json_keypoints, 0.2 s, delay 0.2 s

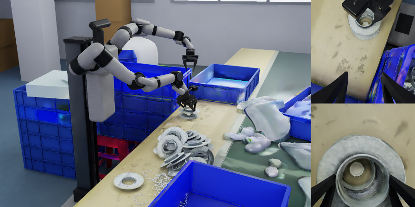R 425 294 41, 18 41 -89, 92 -38 1, 70. L 379 457 238, 13 -45 -88, -96 -28 0, 44. Camera 921 -1651 801, -32 88 -34, 94 35 0
{"right": {"points": [402.6, 245.1, 148.3, 383.3, 311.4, 40.4, 466.0, 277.0, 41.7]}, "left": {"points": [362.9, 510.7, 343.9, 348.2, 447.7, 237.9, 409.6, 465.4, 238.1]}}

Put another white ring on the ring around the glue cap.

{"right": {"points": [401.0, 255.7, 128.1, 386.2, 320.6, 21.2, 457.2, 291.6, 21.2]}, "left": {"points": [362.9, 510.8, 343.9, 347.7, 447.8, 237.8, 410.5, 465.8, 238.1]}}
